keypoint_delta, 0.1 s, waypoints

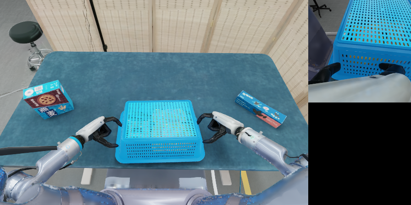R 185 604 288, -81 56 -16, -13 9 99, 74, tips -7 84 130, -16 145 142, -21 81 86, -34 82 69, -52 82 66. L -139 602 274, 87 49 -8, 5 7 100, 77, tips -5 79 133, 7 145 145, 16 75 90, 28 82 72, 46 81 66. Camera 704, 0 82 58, 100 0 0

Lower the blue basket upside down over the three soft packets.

R490512496492495501495491514t500502499i500499500 L510513507507498492493497481t500501500i500499500
